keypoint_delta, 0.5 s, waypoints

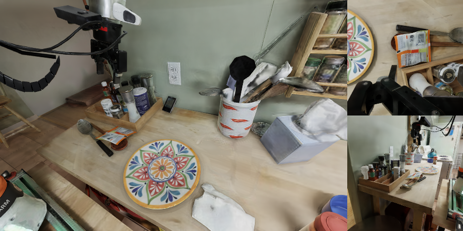R -232 157 450, -30 95 -9, -78 -19 60, 85. Camera 448, -5 59 81, 100 8 0

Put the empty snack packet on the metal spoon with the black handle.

R575700443346450591448419501
